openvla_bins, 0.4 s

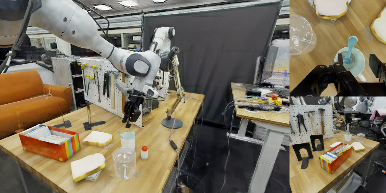R -89 128 684, -39 91 13, -43 -30 85, 48. Camera 486, 1 -95 -30

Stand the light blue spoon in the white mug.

128 110 122 128 129 128 255
